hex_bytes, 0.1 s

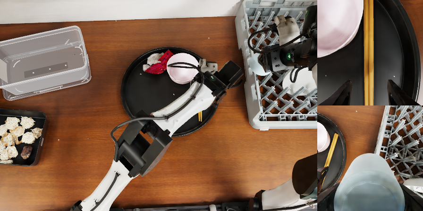R 327 653 406, -12 88 47, 97 1 23, 64. L 155 839 384, -1 90 44, 100 3 -3, 44. Camera 893, 0 93 37, 100 0 0

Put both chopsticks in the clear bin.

8008008008008008005FF80180382380080080087E
